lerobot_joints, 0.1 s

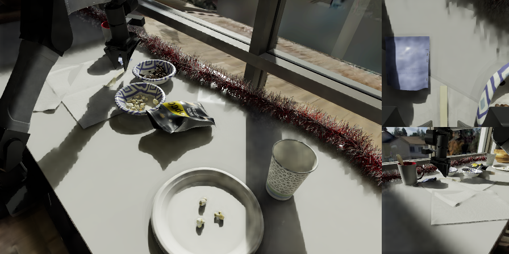R joints 25 141 138 -79 0 -4, 417 196 35, 11 7 -99, 49 -87 0, 36. Camera 58 -543 476, 51 53 -67, 74 -67 3
{"j1.pos": 25.4, "j2.pos": 140.8, "j3.pos": 137.7, "j4.pos": -79.4, "j5.pos": -0.5, "j6.pos": -3.6, "grip.pos": 48}

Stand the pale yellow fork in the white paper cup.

{"j1.pos": 25.7, "j2.pos": 142.1, "j3.pos": 136.0, "j4.pos": -78.5, "j5.pos": 0.0, "j6.pos": -3.0, "grip.pos": 48}
